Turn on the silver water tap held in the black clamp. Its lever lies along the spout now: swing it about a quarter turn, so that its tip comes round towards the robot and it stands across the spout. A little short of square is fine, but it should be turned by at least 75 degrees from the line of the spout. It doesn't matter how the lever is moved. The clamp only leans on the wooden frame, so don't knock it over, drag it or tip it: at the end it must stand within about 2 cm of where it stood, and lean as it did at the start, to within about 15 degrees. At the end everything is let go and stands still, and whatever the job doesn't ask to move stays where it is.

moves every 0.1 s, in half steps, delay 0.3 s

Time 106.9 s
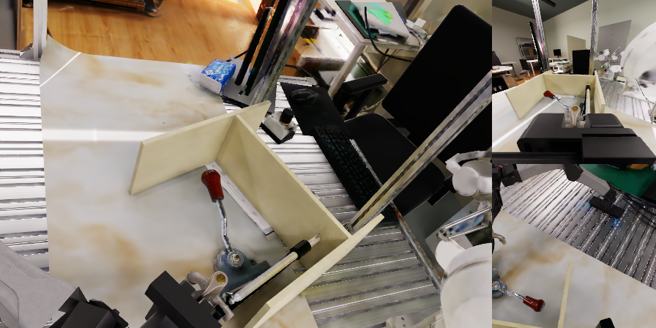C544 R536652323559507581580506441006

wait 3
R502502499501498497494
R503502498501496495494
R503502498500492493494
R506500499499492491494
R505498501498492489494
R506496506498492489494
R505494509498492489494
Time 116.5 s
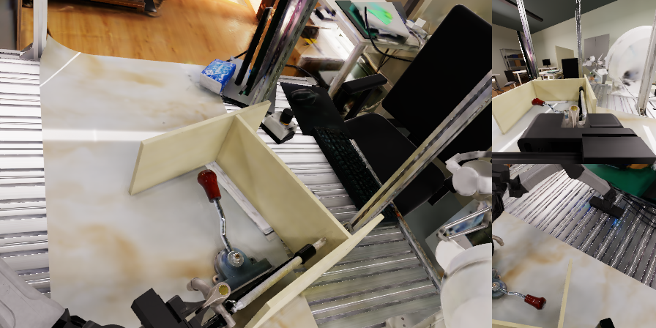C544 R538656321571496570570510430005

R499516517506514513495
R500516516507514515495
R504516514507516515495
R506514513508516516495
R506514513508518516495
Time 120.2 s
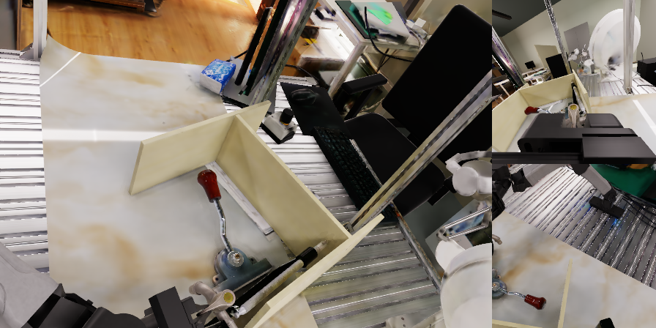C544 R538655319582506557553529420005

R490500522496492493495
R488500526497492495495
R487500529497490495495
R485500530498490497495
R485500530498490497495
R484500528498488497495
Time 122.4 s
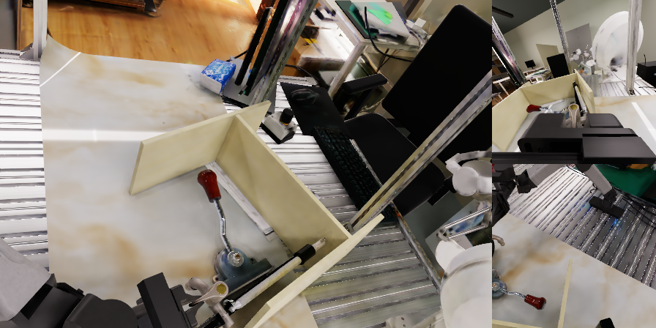C544 R535656323582506557554525420005

R500496504
R502496503
R502496503
R502496503
R502496503
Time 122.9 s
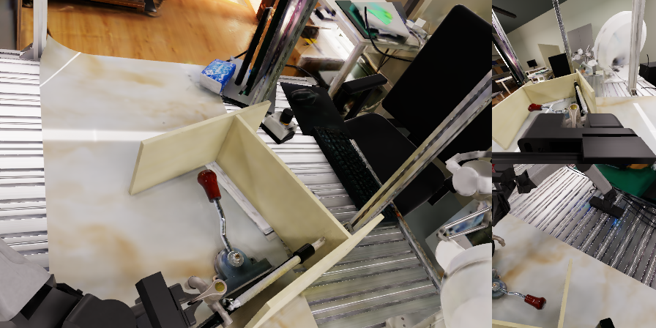C544 R535656323581505558555525421005

R504496502
R504496502
R503496501
R503496501
R503496501
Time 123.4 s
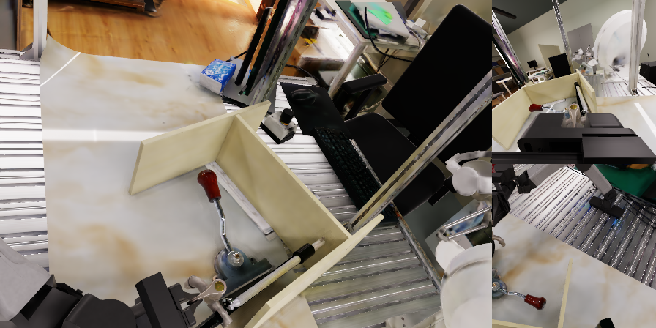C544 R535656323581505558555526421005

R504496500497496495495
R503496498494492494495
R504496495492486491495
R506496491490484487495
R505496490487482487495
R505494490486482485495
R504492491487484487495
R505488492488484488495
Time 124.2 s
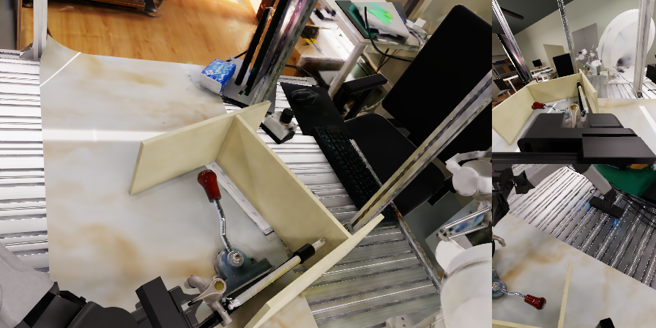C544 R535656323577503563561524425005

R505484492489488490495
R508480493490490492495
R507476496490492492495
R507474496490494492495
R508472498490494492495
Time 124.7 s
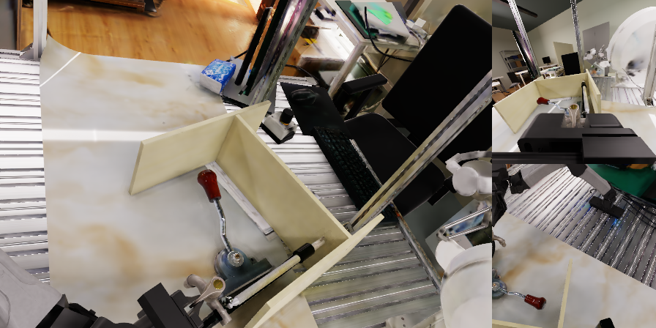C544 R535656323570503572570520431005

R508468498492494491495
R508468498492496491495
R509468499491496489495
R509468499493498488495
R509468499493500488495
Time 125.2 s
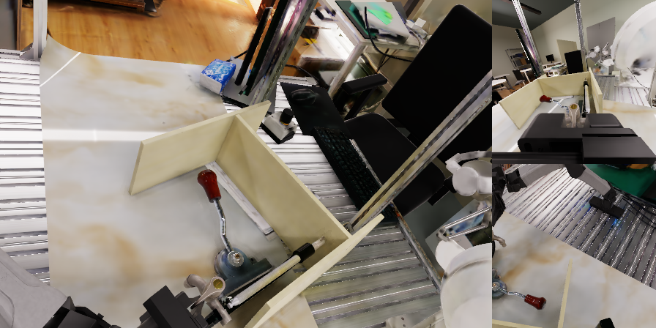C544 R535656323566505575573520435005

R509468499492500486495
R509468499492500486495
R508468498493500488495
R506468499493500488495
R507468500493500488495
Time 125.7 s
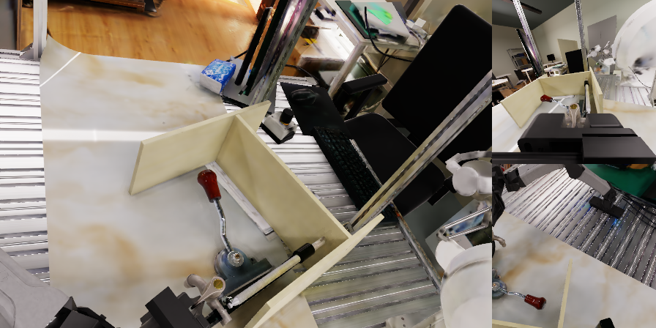C544 R535656323565505576573521435005

R507470500494500487495
R505470501494500487495
R504470500496500489495
R504470500496500489495
R504472500496500489495
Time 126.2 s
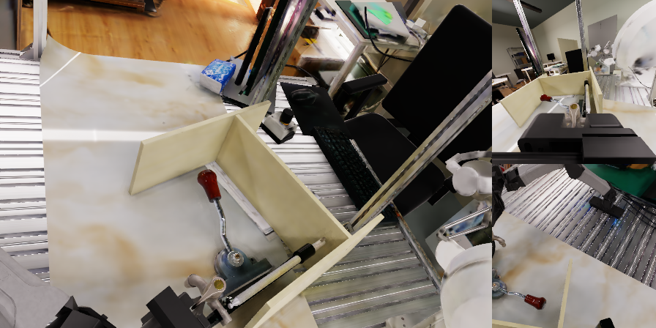C544 R536656322565506576573520435005

R503472501496500489495
R502474499496500489495
R502474496497500490495
R500476496498500492495
R500478496498500492495
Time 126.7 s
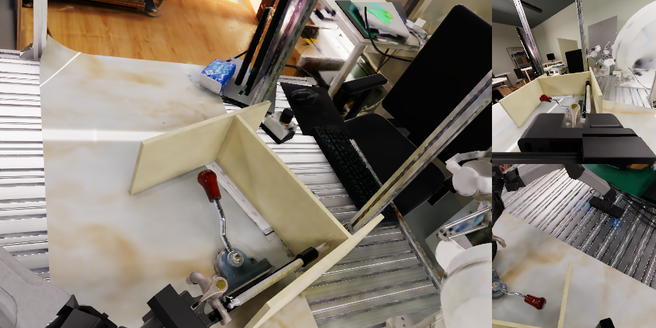C544 R536656323565506576574519435005

R500478496498500492495
R498480497496498493495
R498482497497498495495
R495484496497498495495
R496484498
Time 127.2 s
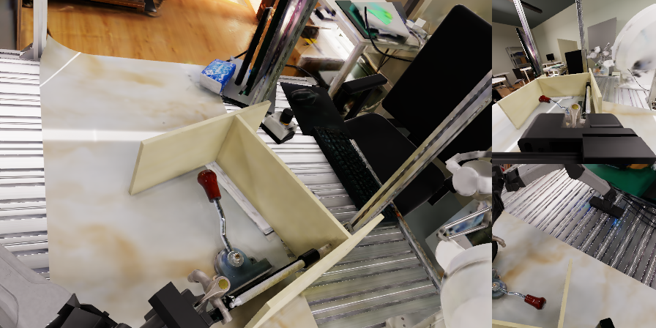C544 R537655323566505575573518435005

R496484498
R496484498
R496484498
R496484498
R496484498
R496484498
R496486498
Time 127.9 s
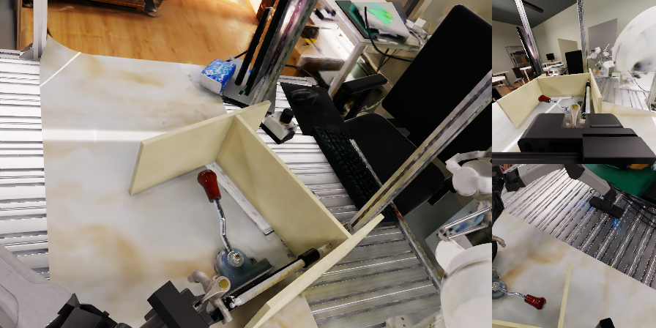C544 R537655323566505575574517435005

R496486498
R497486499
R497488502
R497488502
R497490502
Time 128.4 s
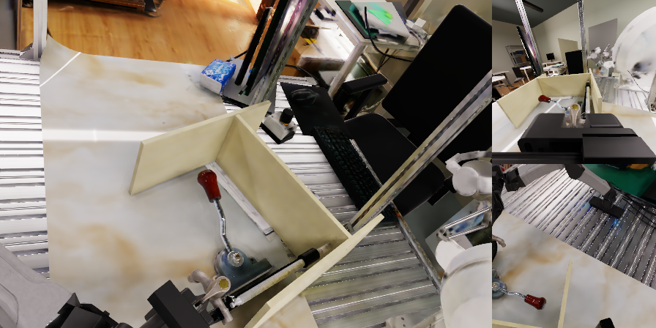C544 R537655323566505575574516435005

R498490501
R498492501
R498492501
R498492501
R498492501
R498492501
R500494500
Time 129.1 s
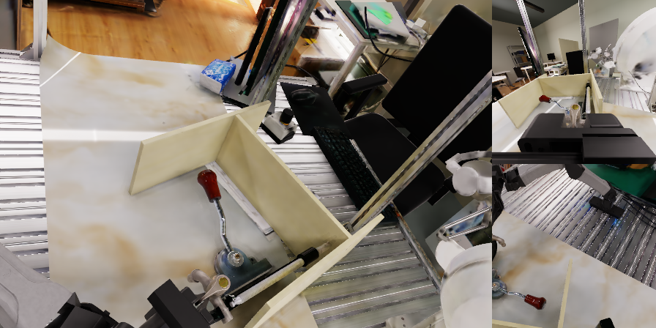C544 R537655323565505576574516435005

R500494500498498497495
R500494500497494495495
R503496501496492493495
R504500500495490491495
R506514499495488491495
R506530499497488495494
R509548495497490499494
R510568494499492503494
R514586489501494506494
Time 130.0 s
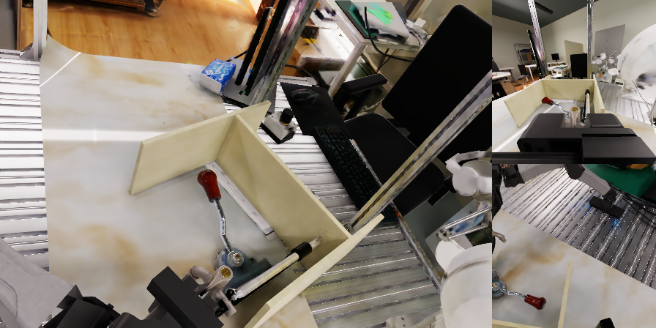C544 R537647324561502580579508440006

R517598485503498510494
R518600484504500511494
R517602482506502513494
R516604483506502513494
R516606483506504513494
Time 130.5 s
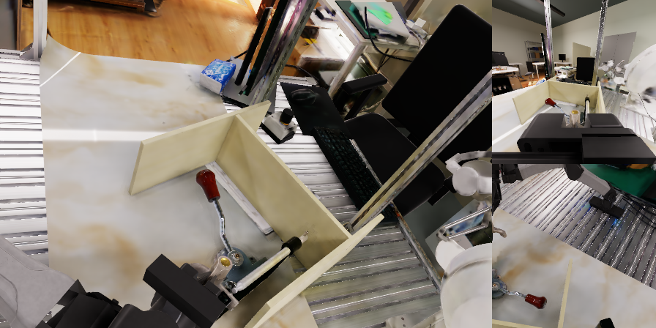C544 R536642325554501584584500446006

R515606482507504515494
R515608482508506514494
R515612482509506515494
R514616480509506515494
R514618480510508517494
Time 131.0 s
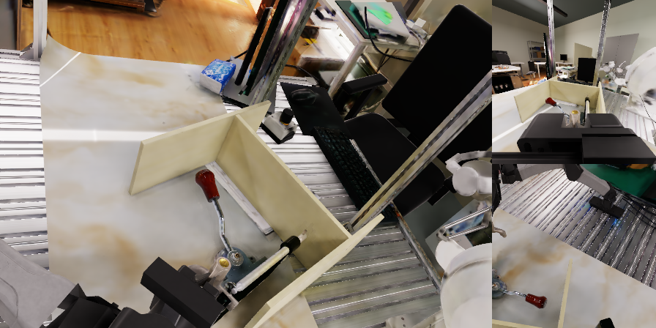C544 R535642325553500585585498447006

R516616481509510518494
R517616482510510520494
R519614481511510522494
R519614481511510522494
R519614481510510520494
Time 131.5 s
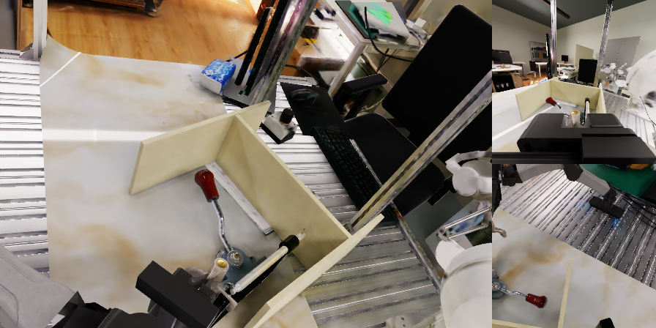C544 R535642325551499586586496449006

R519614481510512520494
R518612484511512522494
R521606488512512523494
R520594495511510522494
R520576509510506520494
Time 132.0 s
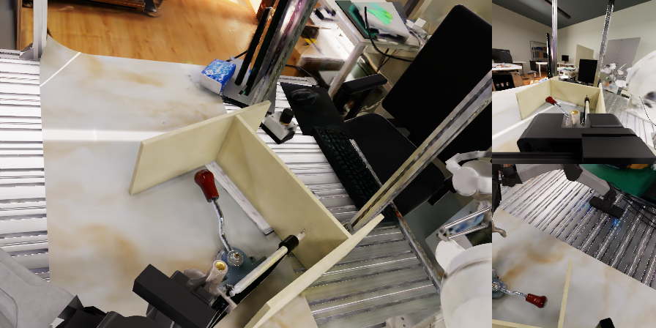C544 R534644323551499586586495449006

R515550521507502515494
R510518524502500508494
R507518519503500510494
R504518514503500510494
R501518509504500511494
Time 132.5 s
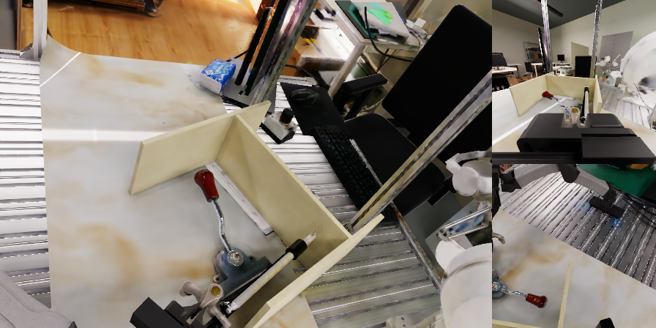C544 R536654319556499583583501444006

R498518504506500510494
R498516501506500510494
R498516501506500510494
R498516501505500509494
R498516501502500508494
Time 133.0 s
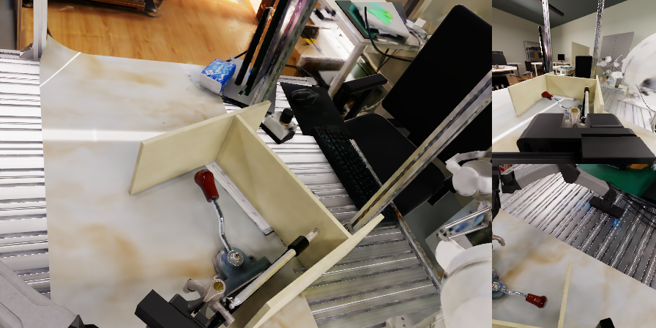C544 R537654321555499583583500445006

R498516501502500508494
R497516502502498508494
R498516501503500505494
R498514501
R498514501
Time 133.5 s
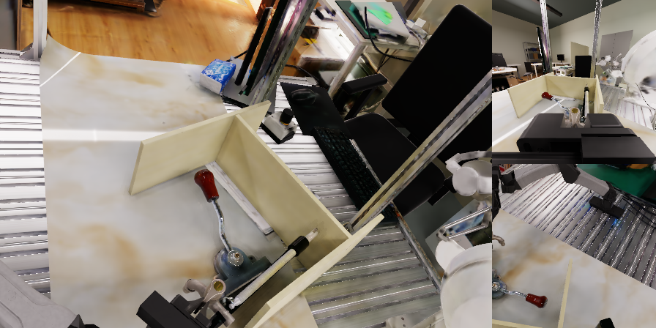C544 R537654321556500583583503444006

R498514501
R498514501
R498514501
R498514501
R498514501
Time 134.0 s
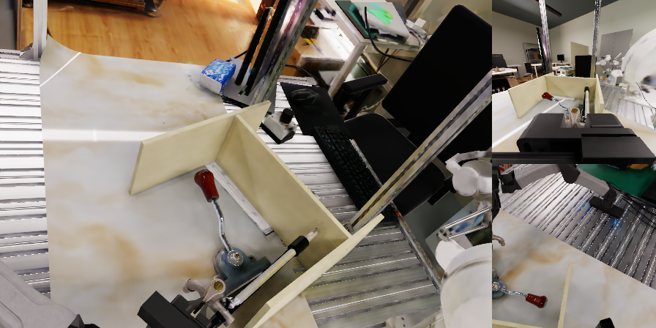C544 R537654321556500583583504444006

R498514501
R498514501501502506494
R497514502501506506494
R497516502502512508494
R497516502503516510494
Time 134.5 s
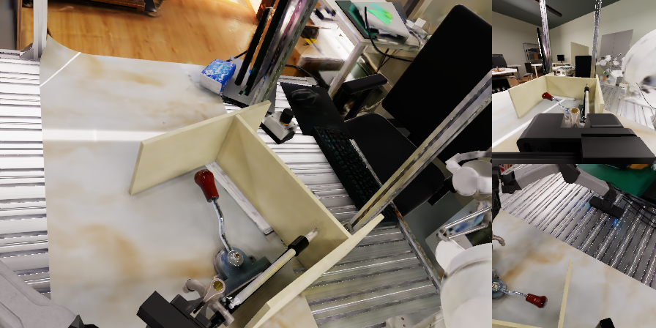C544 R537654321556499583583503444006

R502514499503520510494
R502514496503522510494
R506512494503520510494
R506512494503518510494
R508512490503514510514
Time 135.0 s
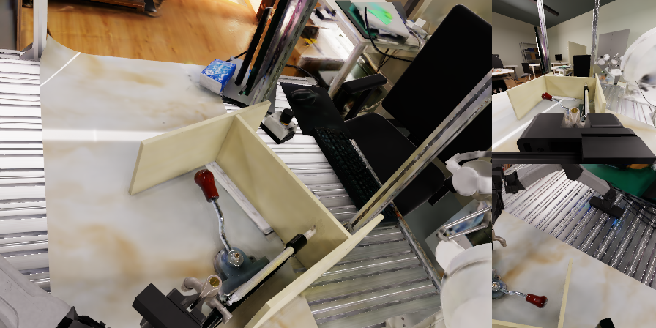C544 R535655323559500581581505441006

R508512490502512508507
R506512491502510508506
R501500486499506503494
R497486469498506497500
R496480470496504493500
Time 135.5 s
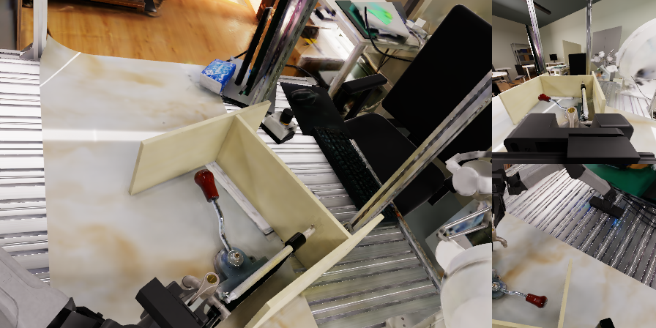C544 R536657325563502577577510437014

R495478473498502492500
R495478480498502492500
R497478488499500494500
R499480494499500494500
R500480500499498494500
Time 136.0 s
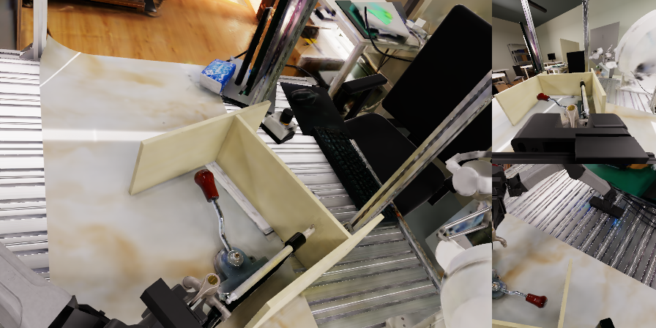C544 R536659325565503576575512435012

R501482502497498495500
R501482502
R501484502
R501484502498500497488
R501484502498500497488
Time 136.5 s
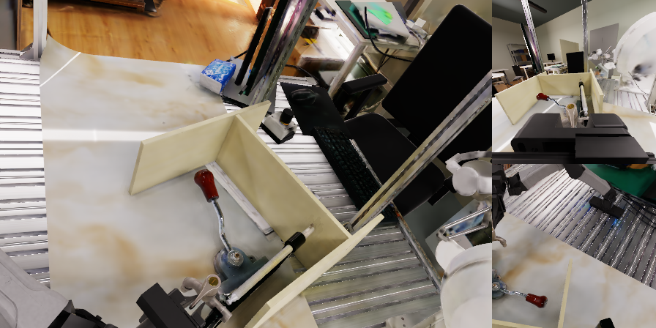C544 R536659323565503576575511435012

R503486501498500497494
R503488501499500498494
R503488501499500498494
R503488501
R501488502
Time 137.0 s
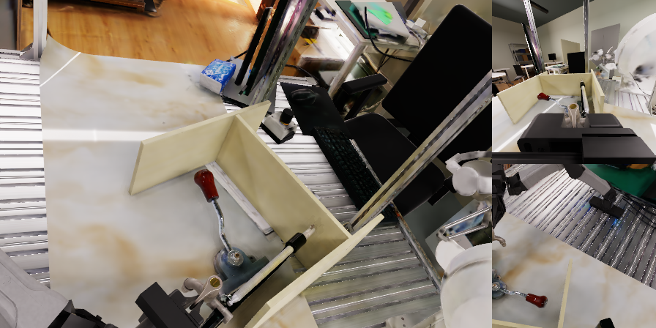C544 R536658324564503576576511436006

R501488502
R501488502
R501488502
R501488502
R501490502
R501490502
R501490502
R501490502
R501490502
R501490502
R501490502
R501490502
R500490500
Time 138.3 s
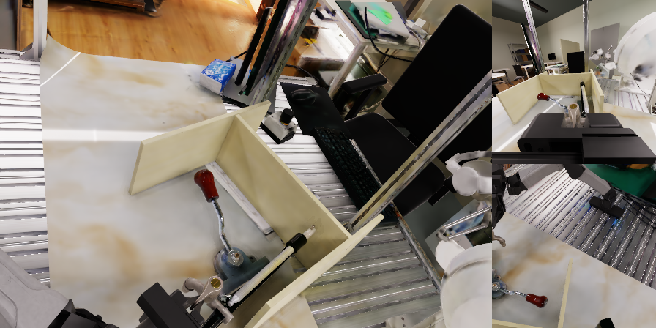C544 R536658323565503576575511435005

R500492500
R500492500
R500492500
R500492500
R500492500
R500492500
R500492500
R500492500
R502494499501502497495
R503494498502506499495
R503494498503510501495
R503498498505512504495
R501500497506514506495
R500502496507516508495
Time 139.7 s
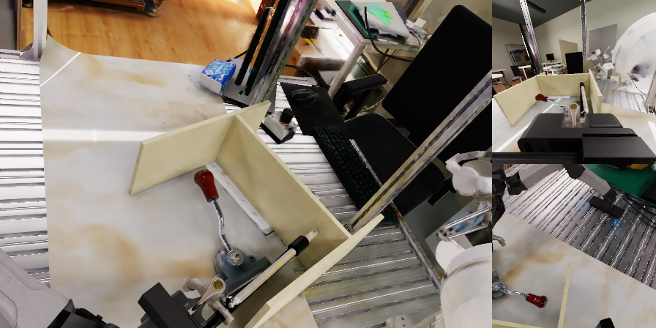C544 R537658323567503574574511433005

R499506494506516506495
R498510492506514506495
R498514492506512506495
R496518493508508505495
R494522494508504505495
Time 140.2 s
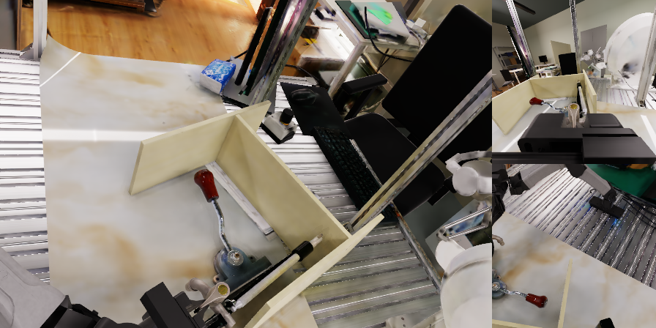C544 R538657322573503568567515427005

R494524494508502505495
R495524491508500505495
R497526490508500505495
R497526488508500505495
R499526487507500503495
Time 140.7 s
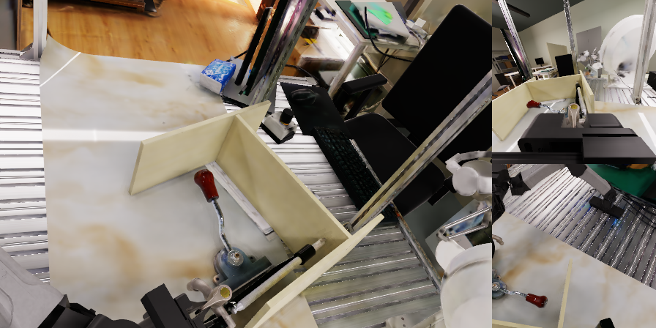C544 R538657321576502565564518425005

R501526486505498504495
R502526485
R502526485
R502526485504498502495
R502526485
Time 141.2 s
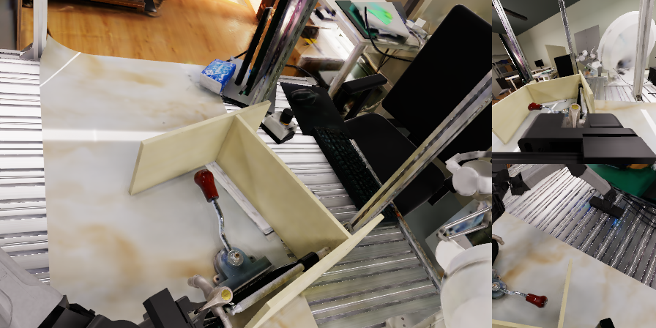C544 R538657321577502564562523425005

R502526487
R500524488
R499522494
R499522494
R499522494
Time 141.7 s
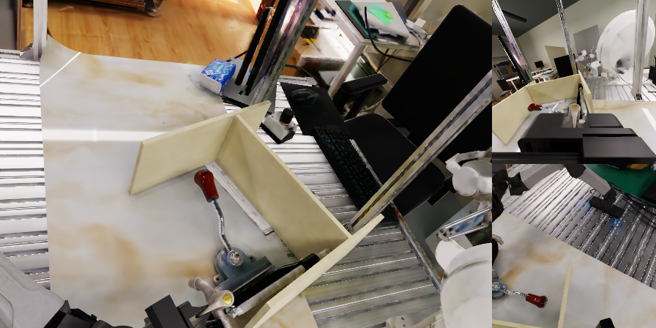C544 R539657320576501564562525426005

R499522494
R499522494
R499522494
R499520494
R499520494
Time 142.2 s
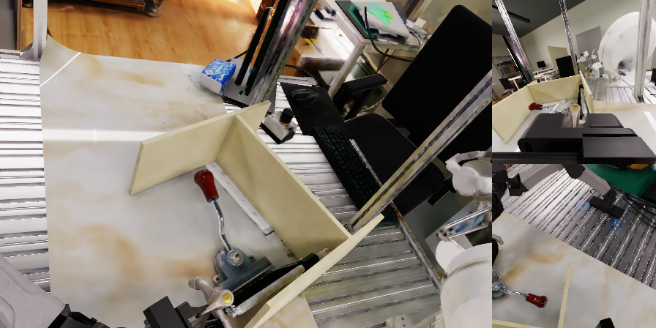C544 R539657320575500566564523427005

R499520494
R499520494
R500520496
R500520496
R500520496
R498518497503502505495
R498518497503502505495
R499518498503502505495
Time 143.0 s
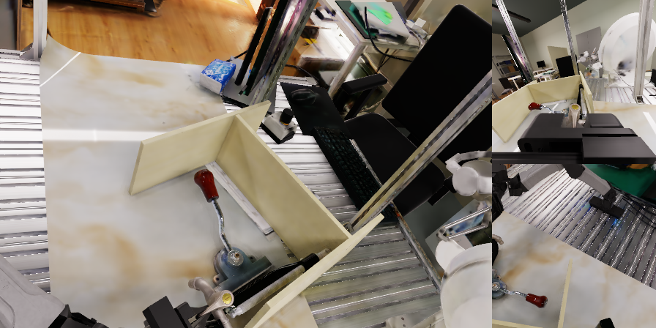C544 R539657320575500566564522427005

R497518499503500505495
R497518499503500505495
R497516499504500507495
R497516499504500507495
R497516499504500507495
R497516499504500507495
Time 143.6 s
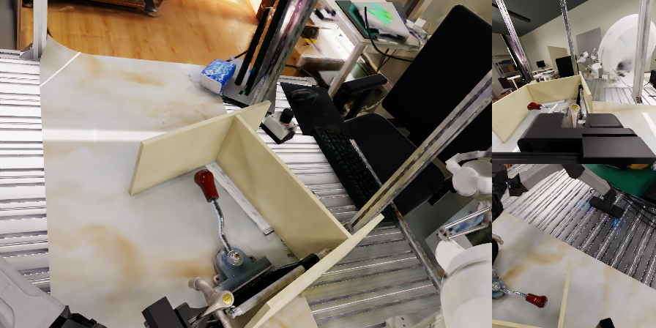C544 R539657319576499566564521426005

R497516499504500507495
R496516500502500508495
R496516500502500508495
R497516502502500508495
R496516500502500508495
R496514500502500508495
R497518502505500509495
R498522504506500510495
R496526505509500511495
R497528507510500513495
R495532508511500514495
R496536509512500516495
R496536512512500516495
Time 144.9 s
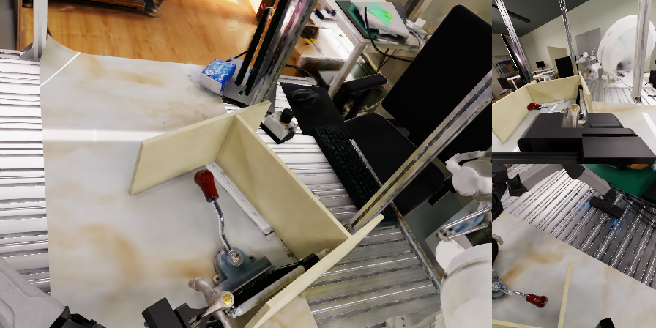C544 R539657319576499565564522426005

R496536512510500517495
R495536515509500515495
R494536518509500515495
R491536520508500516495
R490536522509500518494
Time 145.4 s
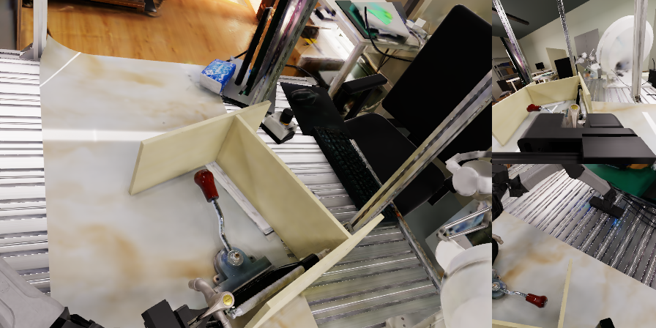C544 R539657319577498564563523426005

R488536526510500520494
R487536529508500521494
R488536531508498521494
R488536531508496521494
R490536530510494520494
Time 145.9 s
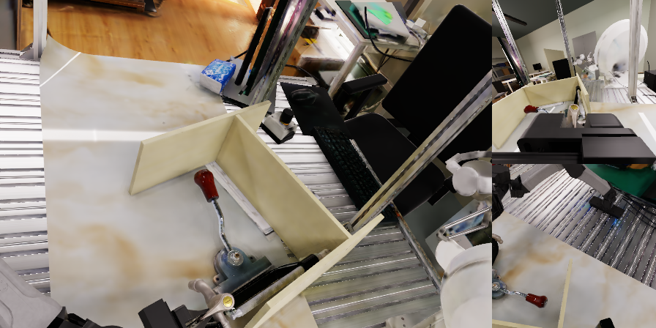C544 R539657319579497561560522423006

R490536530510494520494
R490536530510492520494
R490536530510492520494
R490536530510492520494
R490536530510492520494
R490536530510492520494
R490536530510492520494
R490536530510494520494
R490536530510492520494
R490536530510492520494
R500500500500500500494
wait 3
R511496514504498507538
R520490525506498510538
R522486529506498510532
R530462545503496505511
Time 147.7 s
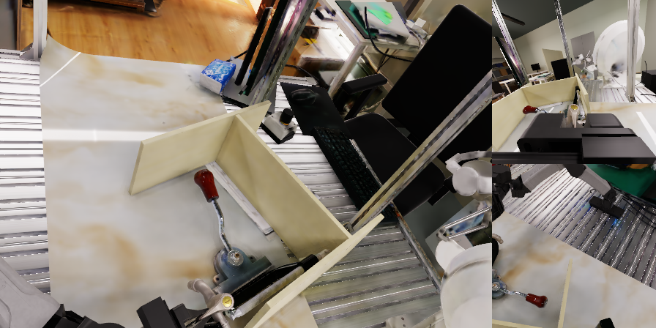C544 R539657318580497560559522422008

R534438556501494497500
R537426557499492494500
R536430560499492494500
R535442565500492496500
R530450566500492496500
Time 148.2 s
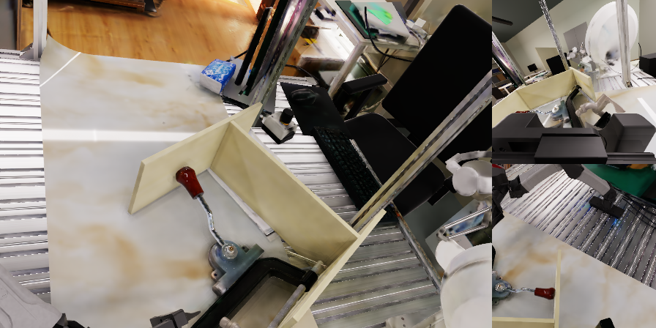C544 R540663316582504558553534422045

R529452564501492495500
R529450560500492493500
R527444556499492491460
R523440554497492488460
R520438553497492488470
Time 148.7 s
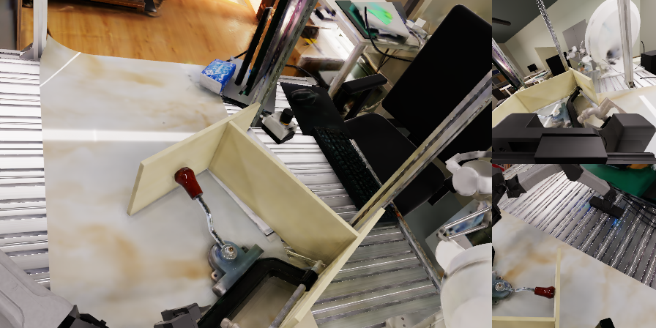C544 R543662318581506558552537423045

R519438551496492486491
R519438554496492486500
R519438554496492486500
R516444549496492486500
R511454533498496489500
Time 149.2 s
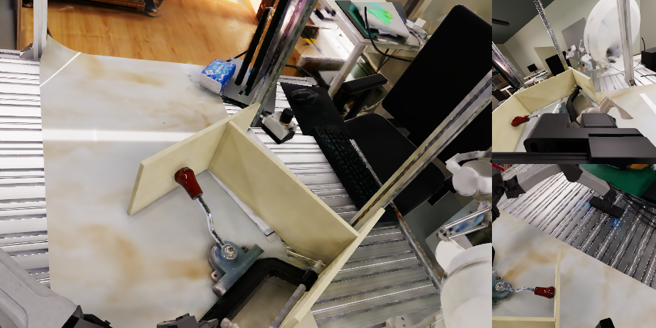C544 R544662318581507558552538423000

R503468510498500492500
R501474490499502494500
R498476485498502492500
R498476485499502494500
R497480488499502494500
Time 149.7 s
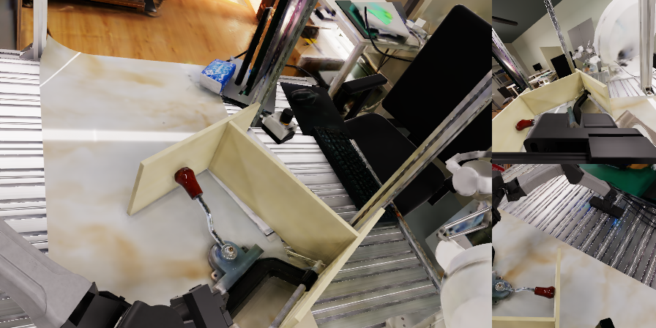C544 R547658328578505562557537426000

R498484492
R497484499
R498488504
R499490505
R499496505
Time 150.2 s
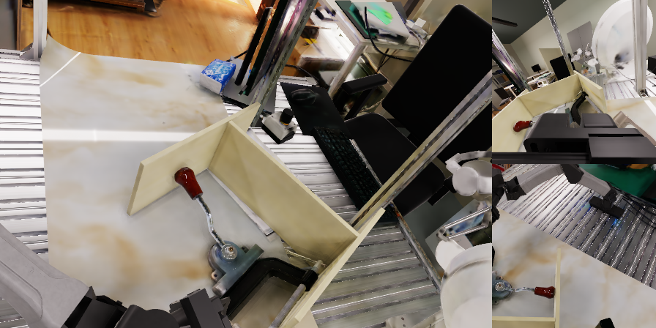C544 R547657325579503561556535425000

R499502505
R499506505
R499508505
R498510504
R499508503
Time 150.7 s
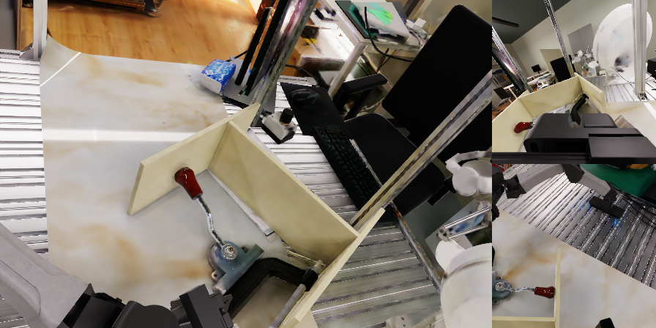C544 R547655325579502561557533425000

R498508501
R498508501
R498508501
R498506501
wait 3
R479494504493498500500
R459486506487496498500
R435478516480492498500
R424464521473490493500
R421464520470490493500
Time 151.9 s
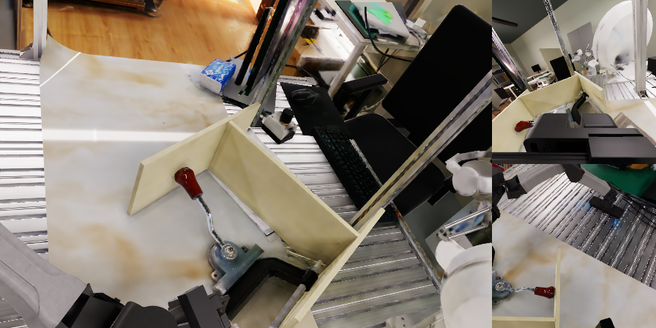C544 R545656326579504561556535425000

R422480529471490494540
R424502537475490497540
R426524545478488502540
R431536549480488505521
R434536561481488504500
